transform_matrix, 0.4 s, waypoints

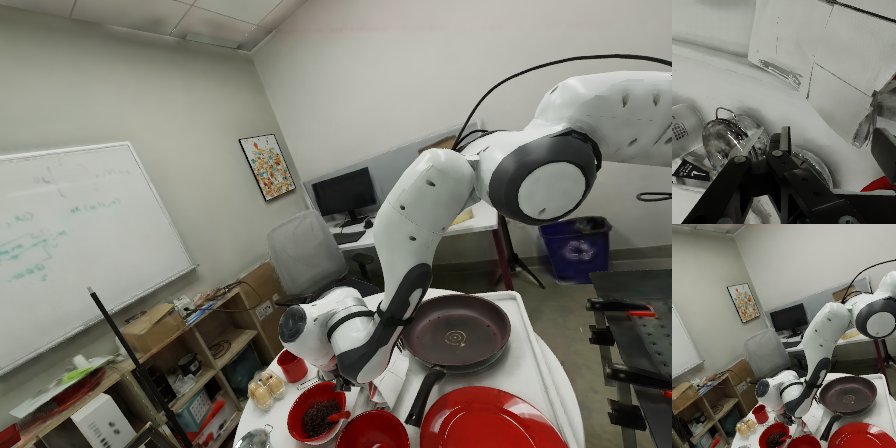R 737 175 86, 21 -49 -85, -22 82 -53, 62. Camera 260 602 626, 62 -76 -21, -77 -53 -35
matrix: -0.952 -0.224 0.209 0.737 -0.300 0.819 -0.490 0.175 -0.061 -0.529 -0.846 0.086; gripper: 0.062

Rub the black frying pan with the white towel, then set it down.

matrix: -0.952 -0.222 0.210 0.728 -0.299 0.820 -0.488 0.189 -0.064 -0.527 -0.847 0.121
